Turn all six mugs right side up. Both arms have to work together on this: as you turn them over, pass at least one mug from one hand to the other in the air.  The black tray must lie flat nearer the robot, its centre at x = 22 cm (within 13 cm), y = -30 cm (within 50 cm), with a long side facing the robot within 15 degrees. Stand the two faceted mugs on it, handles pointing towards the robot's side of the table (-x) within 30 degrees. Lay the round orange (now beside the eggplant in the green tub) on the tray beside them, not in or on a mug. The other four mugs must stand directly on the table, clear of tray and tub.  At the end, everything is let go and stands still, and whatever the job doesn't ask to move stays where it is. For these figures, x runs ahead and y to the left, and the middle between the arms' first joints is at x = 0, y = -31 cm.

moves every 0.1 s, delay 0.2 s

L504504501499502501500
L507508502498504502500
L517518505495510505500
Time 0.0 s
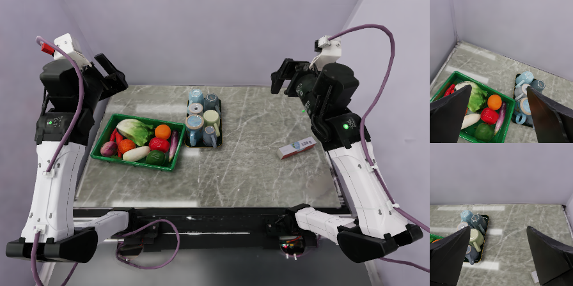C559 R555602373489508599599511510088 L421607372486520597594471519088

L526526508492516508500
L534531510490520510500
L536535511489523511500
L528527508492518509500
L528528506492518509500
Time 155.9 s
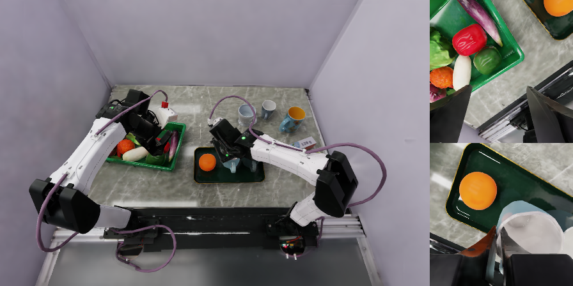C559 R510687346475585545586499550008 L446670349529591529570500429088

R497515500
R497512501
R498510500
R499508499
R500507499
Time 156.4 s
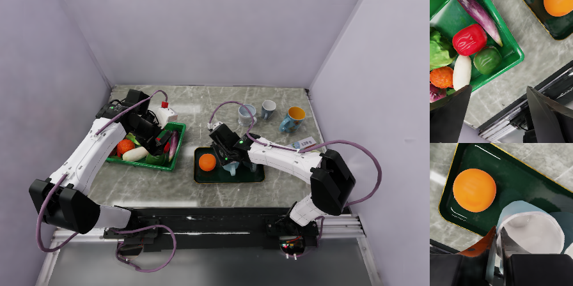C559 R509692346474585545586499550008 L446670349529591529570500429088

R500507498
R501507498
R501507498
R501506498
R500503499
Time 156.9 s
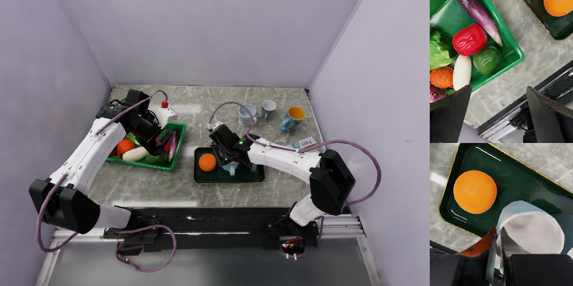C559 R509693346474585546586499550008 L446670349529591529570500429088

hold
hold
hold
R500499500500500500535
R500500500500500500535
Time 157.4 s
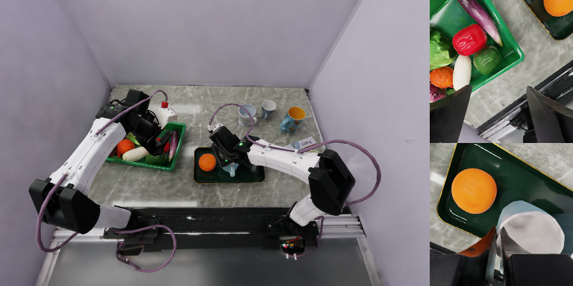C559 R509694346474585546586499550010 L446670349529591529570500429088

R500500499500500500530
R502500498
R502501498
R503501498
R503501498
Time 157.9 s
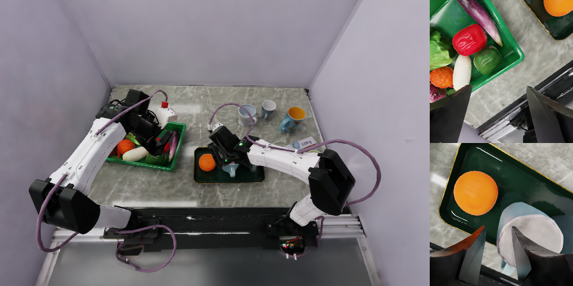C559 R509693346473584546586500551042 L446670349529591529570500429088

R503496498
R503491498
R503476498
R502462499
R508451501
R516448501
R533461498500500500540
R544473498499499499540
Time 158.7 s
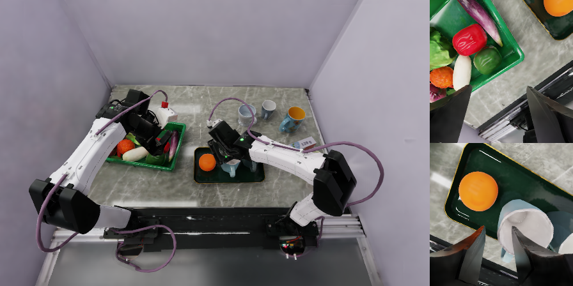C559 R509684346473584547586500551042 L446670349529591529570500429088

R546482499498499499535
R547489496497497498508
R547495492496496498505
R546498492496495497500
R547497492496495498500
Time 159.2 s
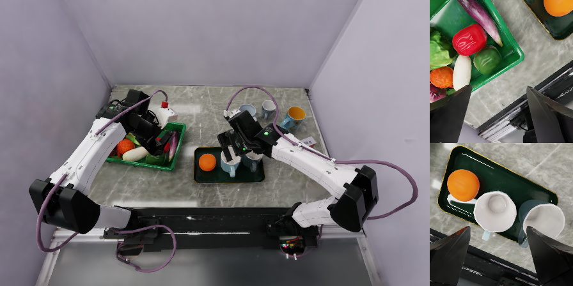C559 R525674348474583550588500547088 L446670349529591529570500429088

R546495492496495499500
R543495492496494499500
R538497491496494499500
R531499490496493499500
R525501490495493500500
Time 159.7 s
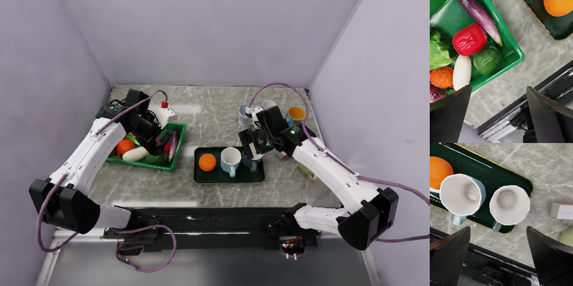C559 R543670348476583551589498545088 L446670349529591529570500429088

R521501490496493500500
R516501491496494501500
R512501491496494501500
R509501492497494501500
R508501493497495501500
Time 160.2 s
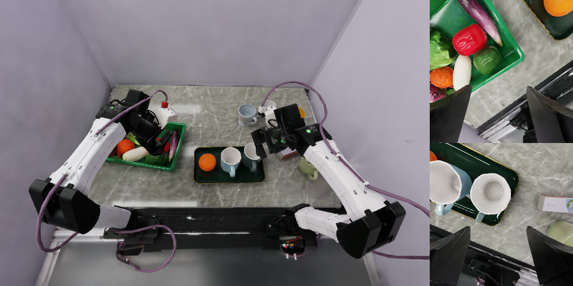C559 R552669348476584550588498547088 L446670349529591529570500429088

R508500493497495501500
R508500494497496502500
R507500494497496502500
R504499494498496502500
R500499494498496502500
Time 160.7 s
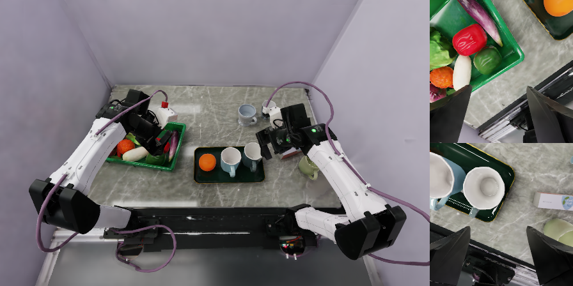C559 R556669347476584548588498548088 L446670349529591529570500429088

R498499494498496502500
R498499495498497502500
R498499495498497502500
R498499496498497503500
R498499497499498502500
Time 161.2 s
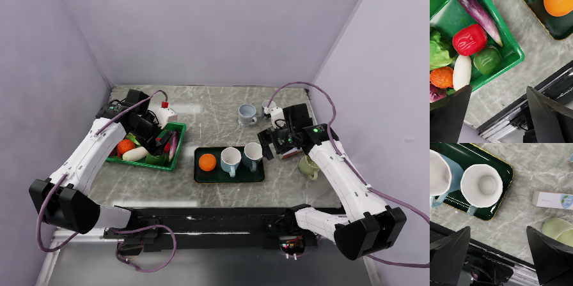C559 R557669347476585547587498549088 L446670349529591529570500429088

R499498498
R499498499
hold
hold
hold
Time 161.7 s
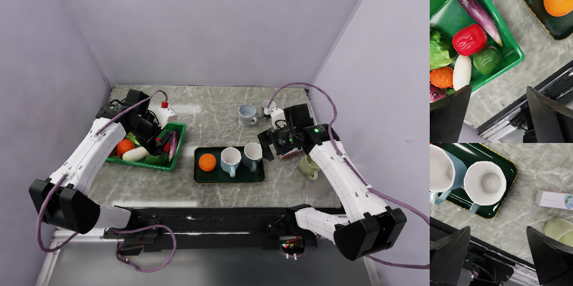C559 R556669345473585545586500550088 L446670349529591529570500429088

hold
hold
hold
hold
hold
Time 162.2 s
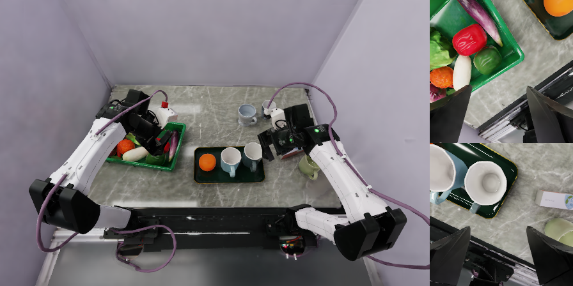C559 R556669345473585545586500551088 L446670349529591529570500429088

hold
hold
hold
hold
hold
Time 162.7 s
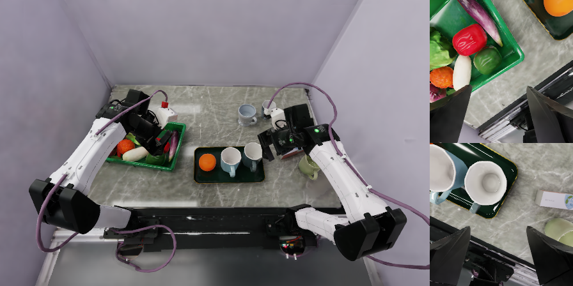C559 R556669345473585545586500551088 L446670349529591529570500429088

hold
hold
hold
hold
hold
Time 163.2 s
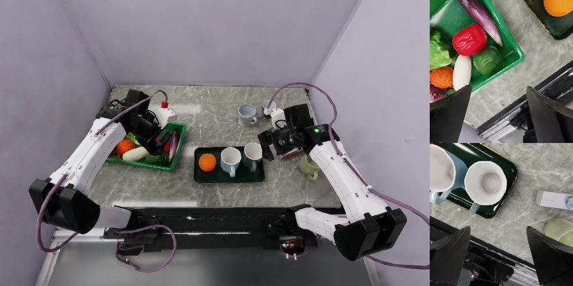C559 R556669345473585545586500551088 L446670349529591529570500429088

done
